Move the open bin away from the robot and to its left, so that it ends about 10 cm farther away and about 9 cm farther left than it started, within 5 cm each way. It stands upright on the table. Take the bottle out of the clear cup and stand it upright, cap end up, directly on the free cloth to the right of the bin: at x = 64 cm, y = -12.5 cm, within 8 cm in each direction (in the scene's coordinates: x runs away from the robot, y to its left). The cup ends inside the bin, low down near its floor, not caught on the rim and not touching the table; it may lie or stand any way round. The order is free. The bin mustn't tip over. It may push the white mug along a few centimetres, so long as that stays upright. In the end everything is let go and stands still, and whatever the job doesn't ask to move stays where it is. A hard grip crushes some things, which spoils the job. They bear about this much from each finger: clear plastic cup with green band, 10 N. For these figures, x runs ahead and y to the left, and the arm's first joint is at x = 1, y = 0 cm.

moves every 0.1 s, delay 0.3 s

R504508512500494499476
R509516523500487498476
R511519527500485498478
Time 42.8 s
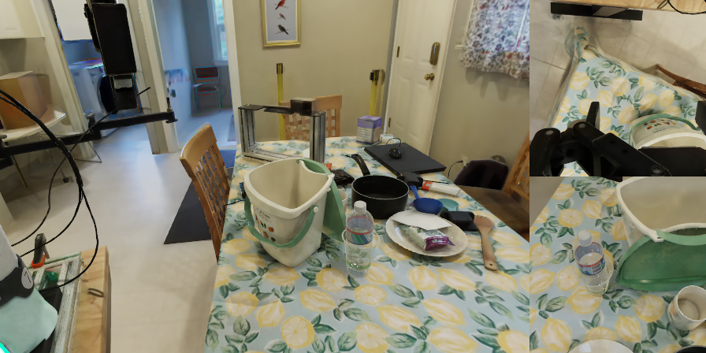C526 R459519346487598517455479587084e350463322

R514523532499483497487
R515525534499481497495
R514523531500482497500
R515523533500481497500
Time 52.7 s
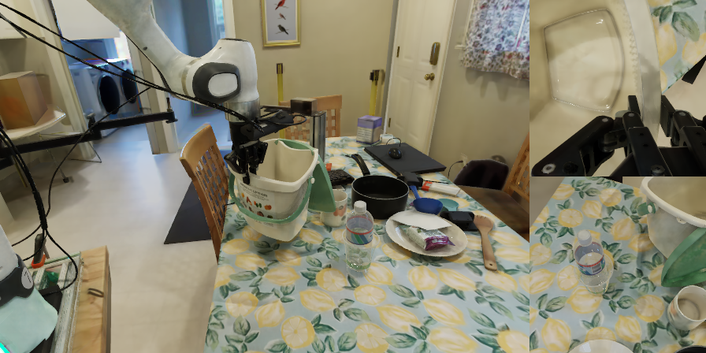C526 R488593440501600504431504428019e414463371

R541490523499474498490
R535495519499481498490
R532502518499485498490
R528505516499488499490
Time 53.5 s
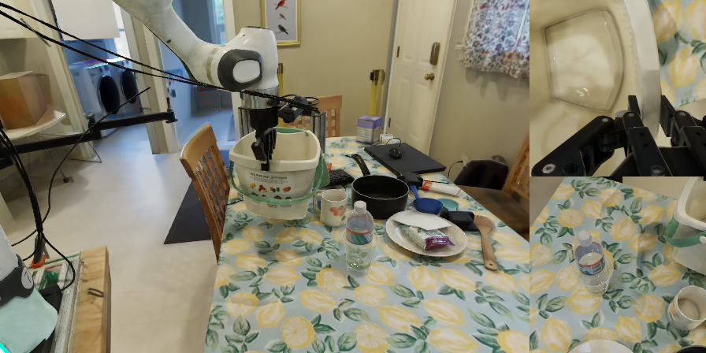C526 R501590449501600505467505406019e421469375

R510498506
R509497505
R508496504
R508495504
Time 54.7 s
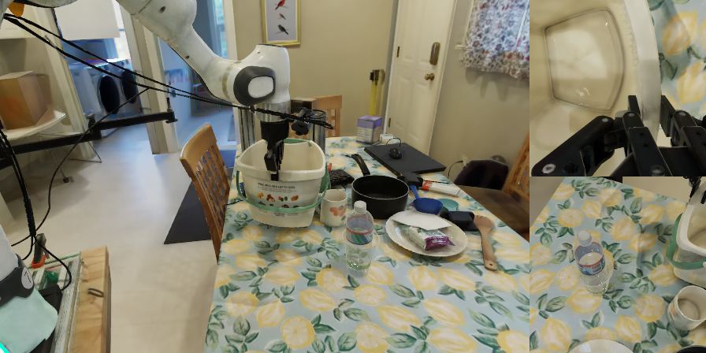C526 R506599451499600504473504404019e428476380

R502490501
R500493499
R498496498
R497498498
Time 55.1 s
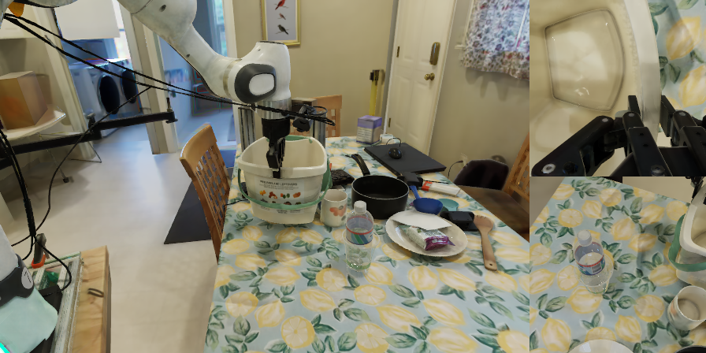C526 R508597453501600505475505403019e428476380

R497500497
R496501497
R497501497
R497500498
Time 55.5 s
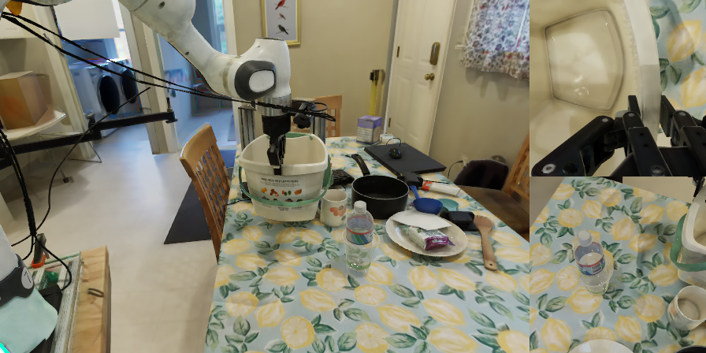C526 R508596453502600506475506403019e428475380

hold
hold
hold
hold
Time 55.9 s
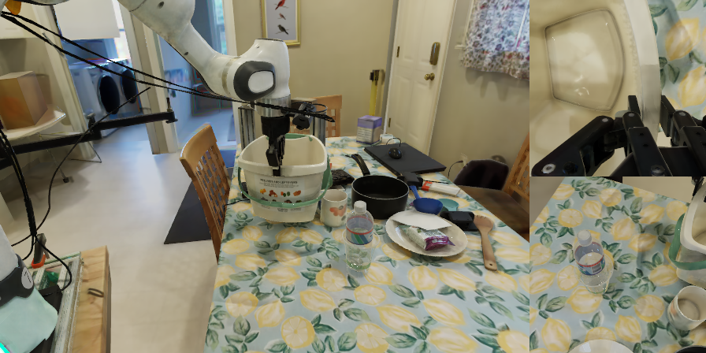C526 R507596452501600505474505403019e428475380

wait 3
R504507502
R507513503
R510518505
R512522506
R513522507
R512520508
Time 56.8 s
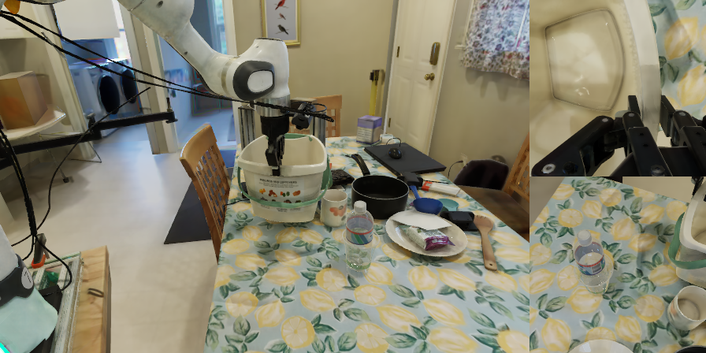C526 R507597452501600505474505404019e428475380

R512518509499499500490
R511516509
R511513509
R510513508
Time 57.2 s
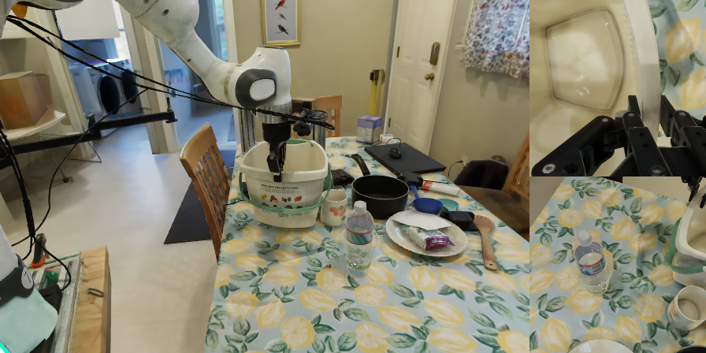C526 R508601452501600504474505404019e429477381

R509513507499500500490
R509514507
R508512507
R508511506
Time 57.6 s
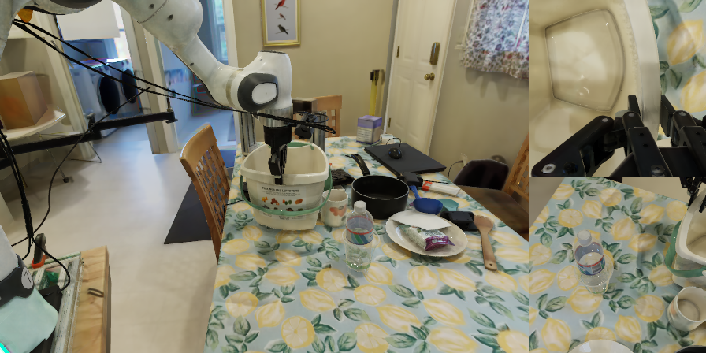C526 R509603452501600504474504403019e430478382

R508511506
R508511505
R508511505
R507510505
R505509503
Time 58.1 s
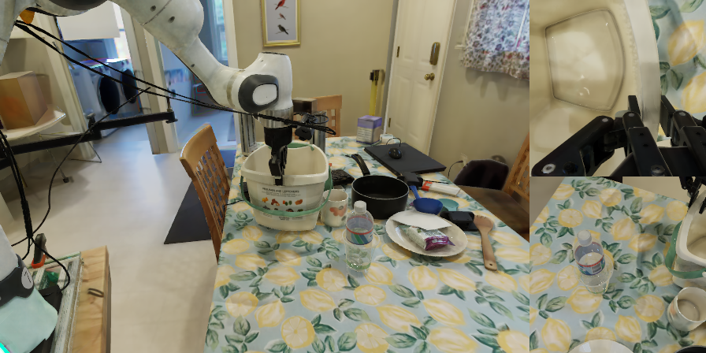C526 R509604453501600504474504403019e431479383

R503508501
R501506499
R499504498
R498502497
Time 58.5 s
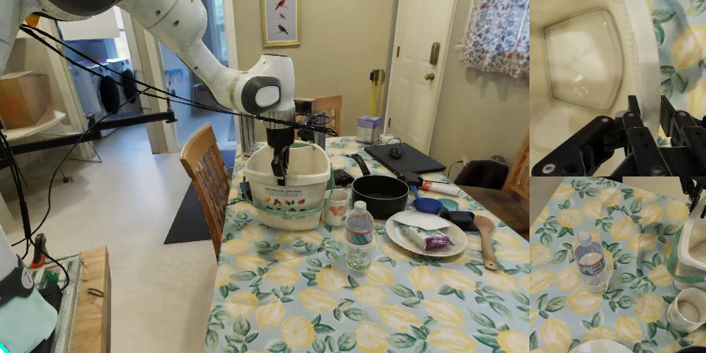C526 R511606454501600504474504403019e432481383

R498502497
R498502497498500501540
R498502497498500501540
R498502497498500501540
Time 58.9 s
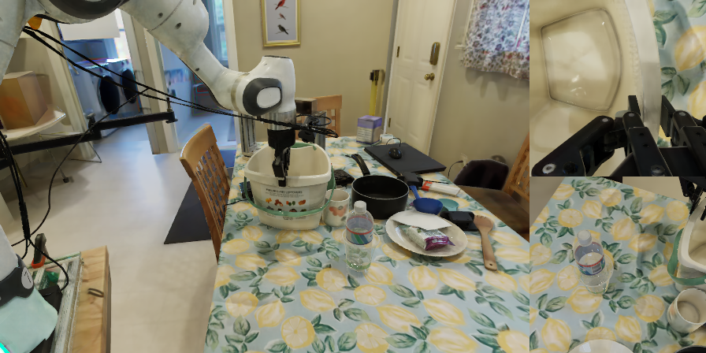C526 R511606455501600504474504403019e433482384

R497501498499499501533
R497498499499499501525
R497496500500499500517
R498496500500499500509
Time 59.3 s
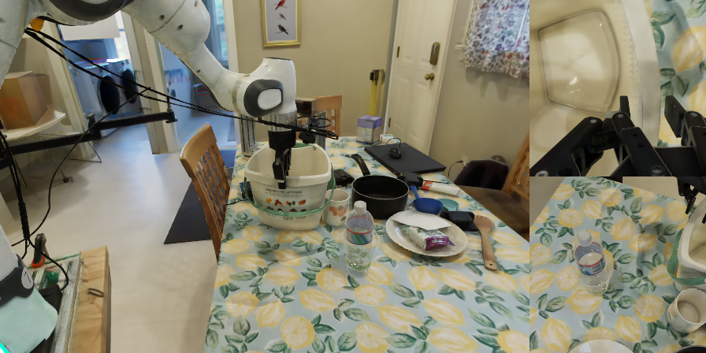C526 R512607454501600503473503404039e433483384

R498496499
R498497499
R498497498
R498497498
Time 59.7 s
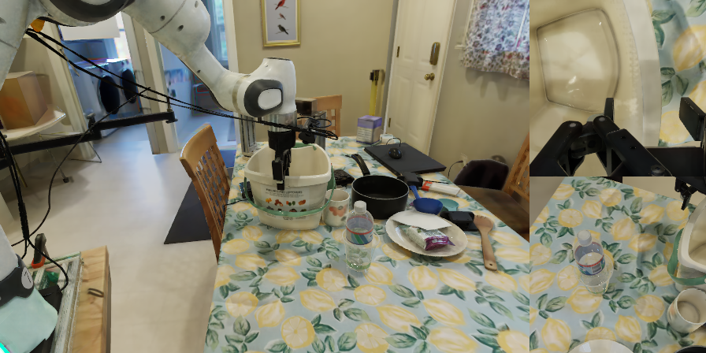C526 R511607454501600502474502404060e433483385

R498497498
R498498498
R498499498
R498500498
R498486498
R498471499
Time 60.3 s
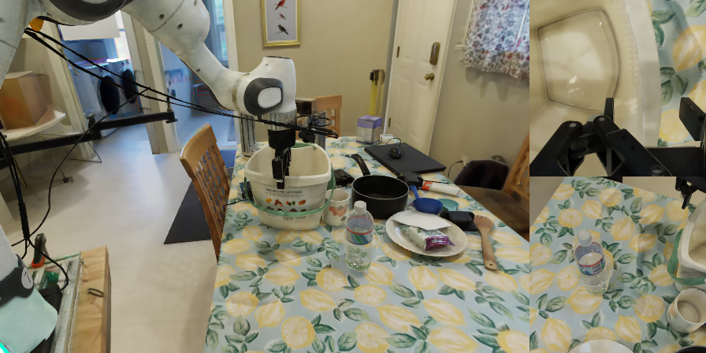C526 R511606454501600502474502404060e433482384

R500453498
R502441497500500500500
R511448487501505500524
R520460478502509500524
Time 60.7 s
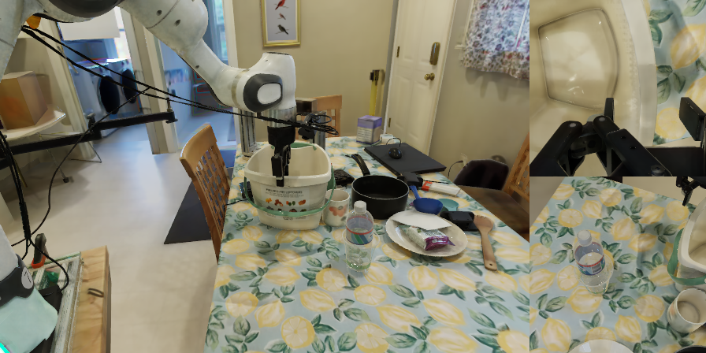C526 R511603454500600502474502404060e432480383

R528480469502514500522
R531495465503517500514
R531503466504518501506
R520505479504514501500
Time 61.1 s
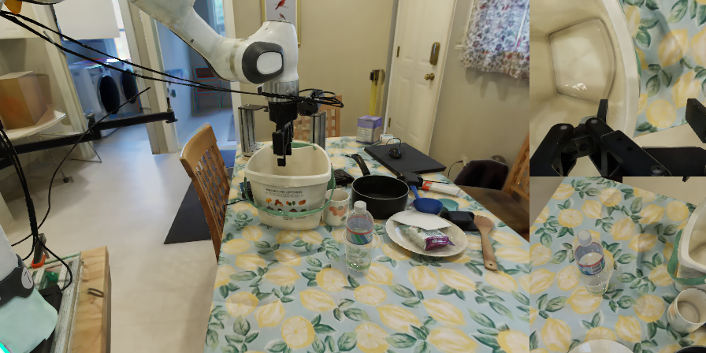C526 R514587450502600502471503404074e428474379

R522504481504515500500
R524503481505516499500
R529503477505518499500
R524503483505514499500
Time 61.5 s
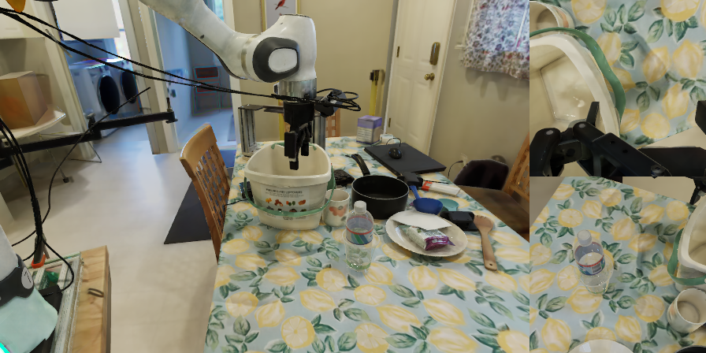C526 R523585438502600503458503409084e430474375

R527504481505514499500
R529504481505516499500
R534504477505518498500
R529504485505514498500
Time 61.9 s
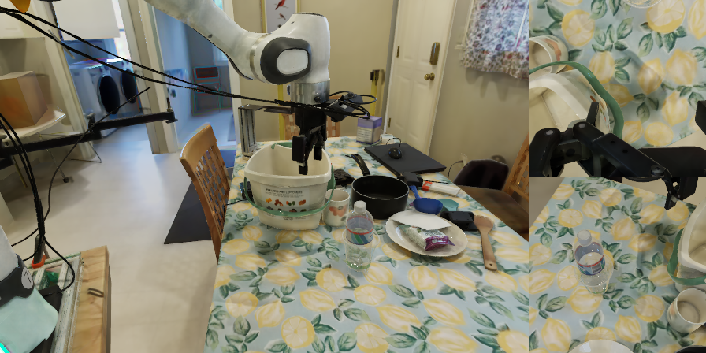C526 R529585430502600504447504415084e431474372

R531505484505514498500
R534505483505516498500
R539505479505518498500
R534506486504514498500
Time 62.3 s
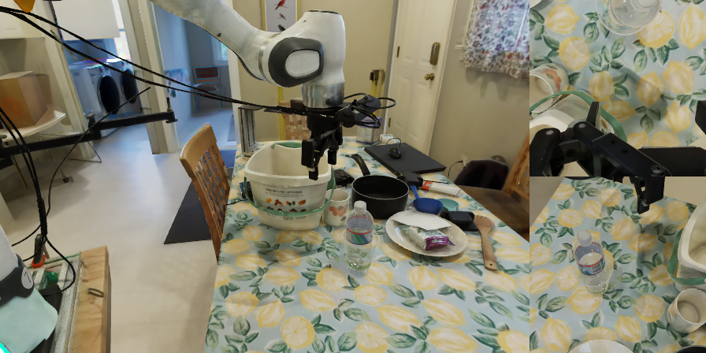C526 R535585421503600505436506423084e433474370

R534507487504513498500
R532508490504513498500
R531508491504513498500
R530508492504511498500
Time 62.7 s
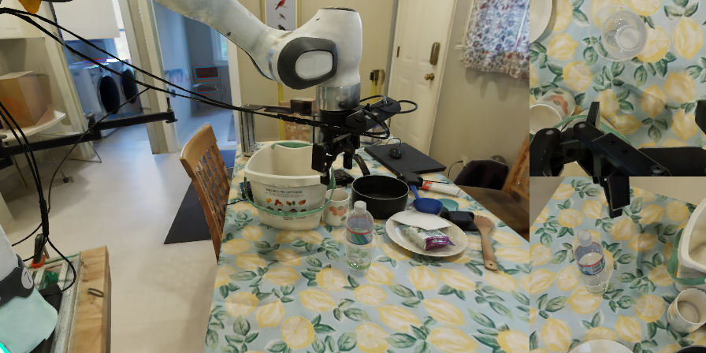C526 R542584412505600507427508432084e435474368

R527507494504510498500
R524510499504508498500
R521513503503507498500
R519515505503506499500
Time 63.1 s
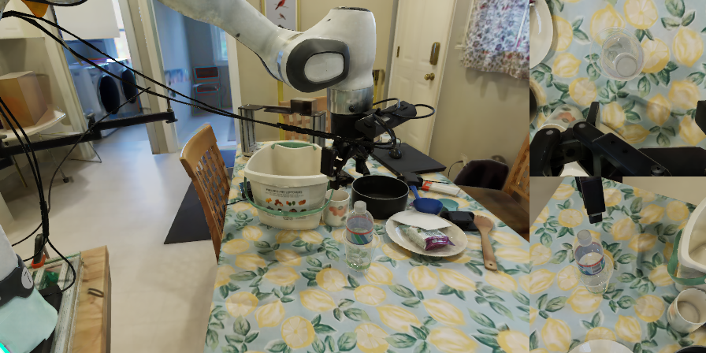C526 R547585406506600508421509440084e437476367

R518516506503505499500
R519516505503505498500
R519516504503505498500
R518513505503505498500
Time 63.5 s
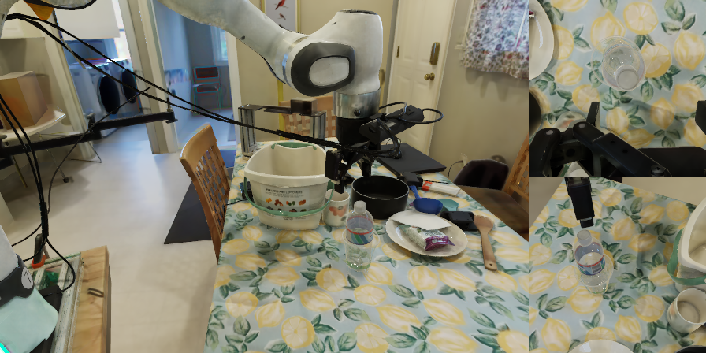C526 R549587405506600508419509442084e439477367

R516510506503504498500
R515507507503504498500
R515506507503504498500
R514506507503503498500
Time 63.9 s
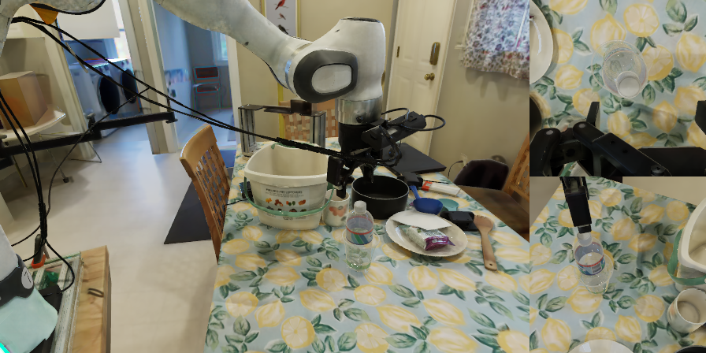C526 R550589404506599508418510443084e440478367

R514506507503503498500
R512507506502503499500
R508505504
R505503503
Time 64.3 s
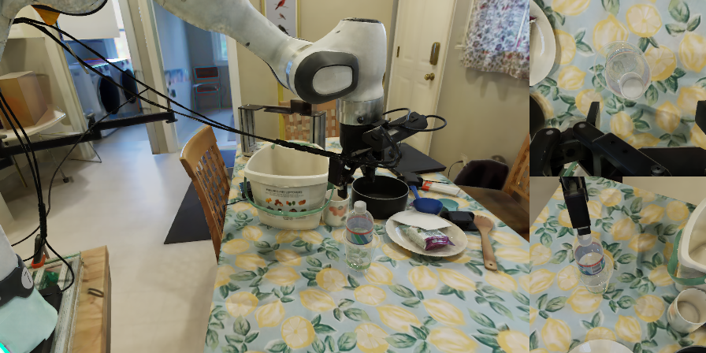C526 R551589405507599509418511444084e440479367

R502500502
R500498501
R498498500
R498498500
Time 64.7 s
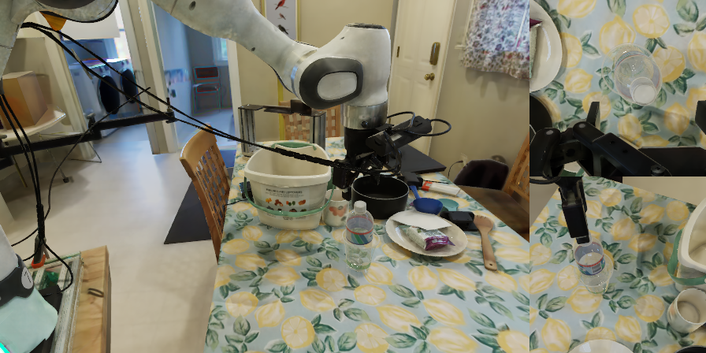C526 R554591406508599510417512446084e442481367

R497499499
R497499499
R497499499
R497499499
R497499499
R497499499
R497499499
R497499499
R497499499
R497499499
R497499499
R497499499
R498499499
hold
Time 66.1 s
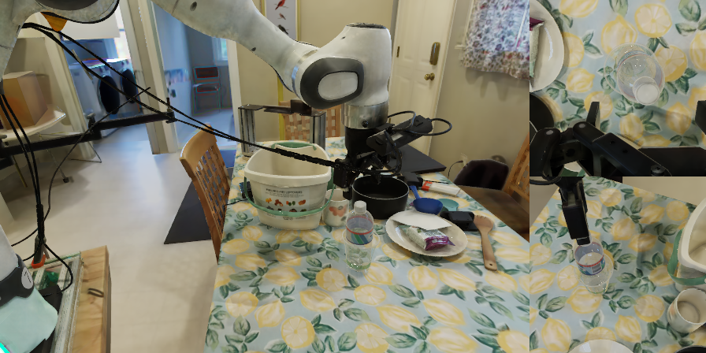C526 R554591406508599510417512446084e443481367

hold
hold
hold
R501509500
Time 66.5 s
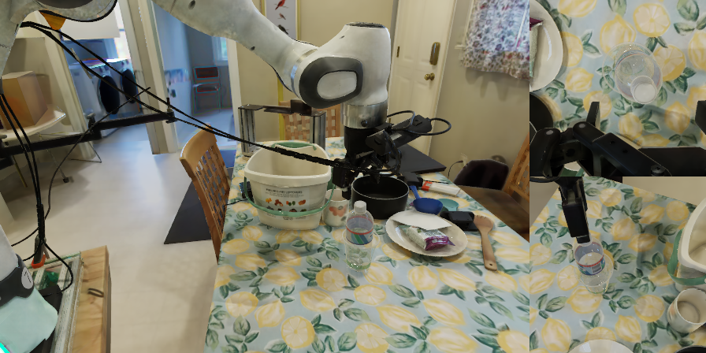C526 R553590406508599510416512446084e442481367

R502516499501499499500
R503521499
R505519499
R508519500
R510517502
R511517503
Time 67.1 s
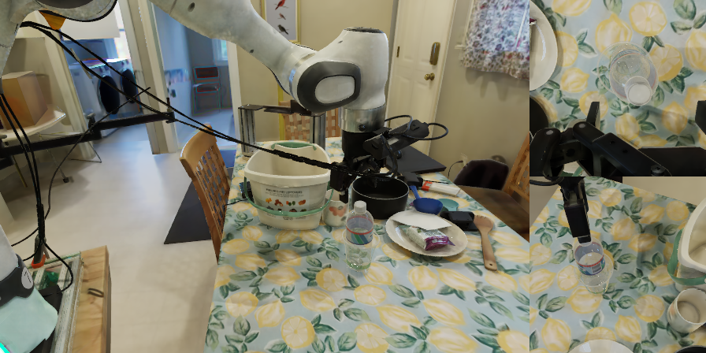C526 R552594405507599510416511447084e442481367

R511517503
R511516503
R511515503
R511515503502499498500
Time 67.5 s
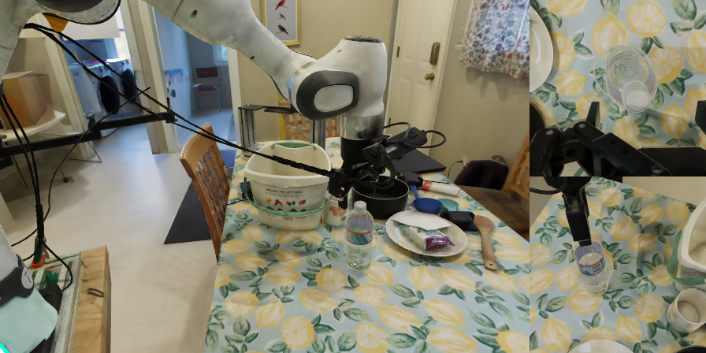C526 R552596405507599510416511447084e443482368

R511512503502499498500
R512510503502499498500
R512507503502499498460
R512506503502499498460
